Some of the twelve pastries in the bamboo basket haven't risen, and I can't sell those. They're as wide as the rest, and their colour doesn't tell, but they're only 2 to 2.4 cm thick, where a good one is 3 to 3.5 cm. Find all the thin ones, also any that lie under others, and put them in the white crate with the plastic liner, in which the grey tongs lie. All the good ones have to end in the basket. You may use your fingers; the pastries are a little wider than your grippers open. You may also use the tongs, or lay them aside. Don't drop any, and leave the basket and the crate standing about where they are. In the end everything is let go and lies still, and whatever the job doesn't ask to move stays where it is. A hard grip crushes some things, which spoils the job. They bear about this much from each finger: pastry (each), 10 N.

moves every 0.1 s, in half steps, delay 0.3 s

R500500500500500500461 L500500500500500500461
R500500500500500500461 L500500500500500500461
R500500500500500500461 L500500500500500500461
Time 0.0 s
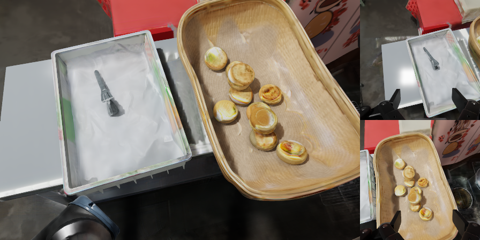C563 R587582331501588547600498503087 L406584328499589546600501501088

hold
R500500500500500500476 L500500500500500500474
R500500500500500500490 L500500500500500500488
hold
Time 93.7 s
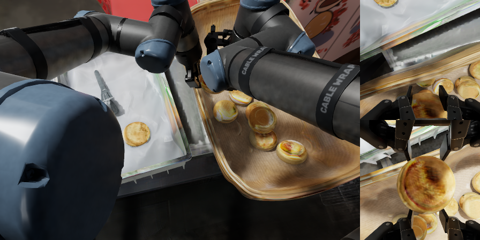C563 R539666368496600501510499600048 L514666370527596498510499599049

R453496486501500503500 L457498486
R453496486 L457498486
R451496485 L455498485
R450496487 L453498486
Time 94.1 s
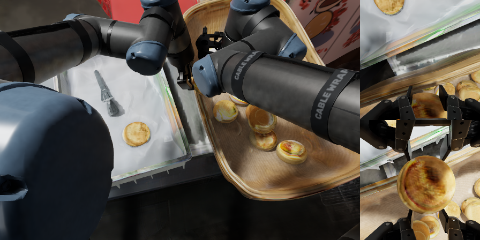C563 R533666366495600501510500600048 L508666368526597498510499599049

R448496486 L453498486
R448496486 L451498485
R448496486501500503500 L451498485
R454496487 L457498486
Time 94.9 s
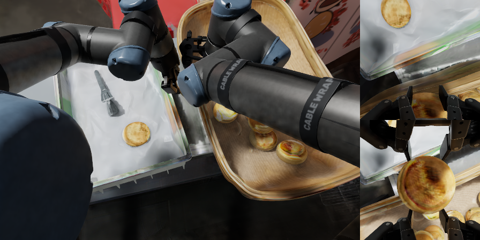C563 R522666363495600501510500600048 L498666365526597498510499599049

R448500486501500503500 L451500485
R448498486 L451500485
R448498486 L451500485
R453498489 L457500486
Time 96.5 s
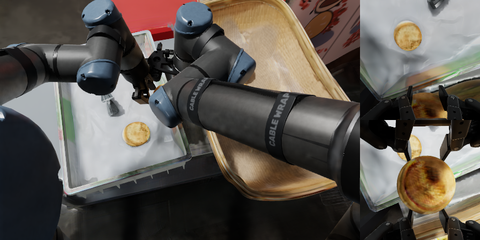C563 R503670356493600500510500599048 L478670358524597498510500599049

R462532489 L465536489
R462532489 L465536489
R467528490 L469532489
R467530490 L469532489
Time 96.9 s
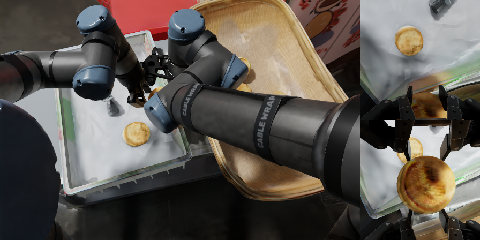C563 R499674355493600501510500599048 L474673357524597498510500599049

R467530490 L469534489
R467532490 L469534489
R466532491 L468536488
R464534490501500503500 L468536488
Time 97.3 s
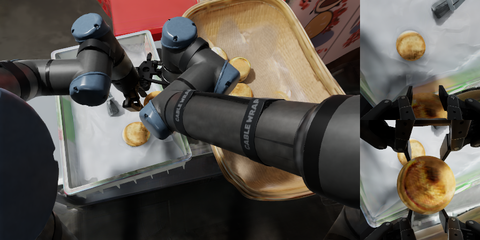C563 R494678354493600501510500599048 L470677356524597498510500599049

R464534490 L468538488
R464534490 L468538488
R467530490 L469534489
R468530491 L471534490
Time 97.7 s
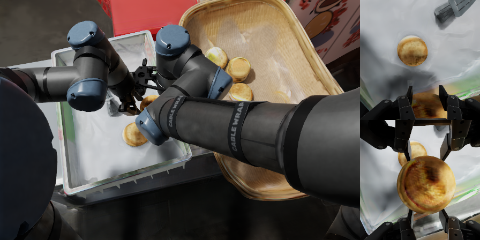C563 R491682352493600501510500599048 L466681355524597498510499599049

R468530491 L471536490
R467532490 L469538489
R467534490 L469538489
R466534491 L468540488
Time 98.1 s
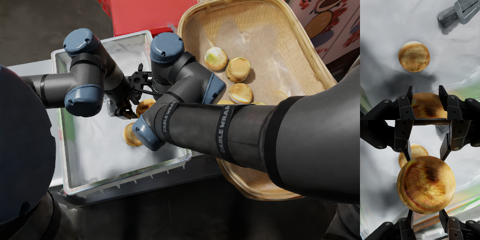C563 R487686351492600501510500599048 L463685354524597498510499599049

R466534491 L467540490
R466534491 L467540490
R467530492 L471536490
R469530493 L471536490
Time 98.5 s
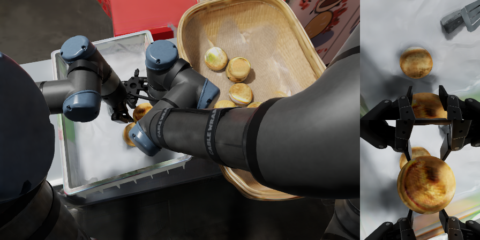C563 R484691350492600501510500599048 L459690352524597498510500599049

R469532493 L473536491
R469534493 L471538490
R467536492 L471540490
R467536492 L471540490
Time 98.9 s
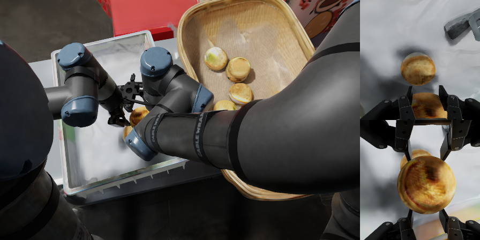C563 R480695349492600501510500599048 L456694351524597498510500599049

R467536492 L471540490
R469534493 L473538491
R472530493 L475536492
R477522496 L481528493
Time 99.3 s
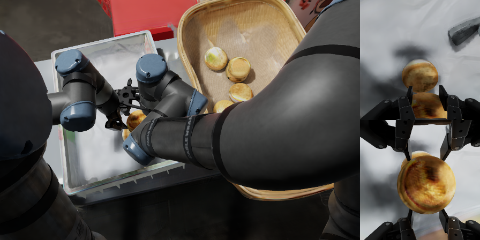C563 R477700348492600501510500599048 L453699350524597498510500599049

R481520496 L484526495
R485520498 L487526495
R487522499 L490526497
R488522500 L490526497
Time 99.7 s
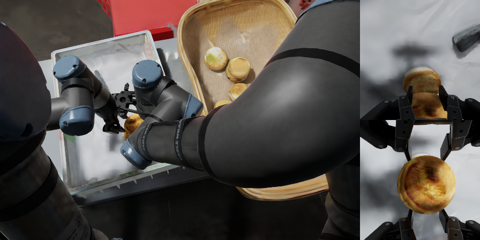C563 R474704347492600501510500599048 L450703349524597498510500599049

R489520498 L492526498
R489518498 L492524498
R491516499 L493522496
R491514499 L495520497
